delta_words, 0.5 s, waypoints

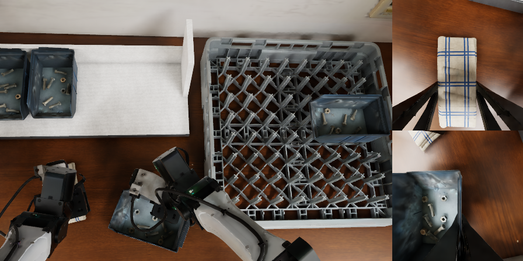R -4 909 136, -41 91 7, 32 7 95, 3. L -219 932 143, -11 92 39, 96 -1 28, 62. Camera 953, 10 94 33, 99 -10 0

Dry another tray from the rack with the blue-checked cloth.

R right 1 down 1 tipaway 0 close 3 L left 2 down 1 away 2 ccw 1 tipleft 1 close 16
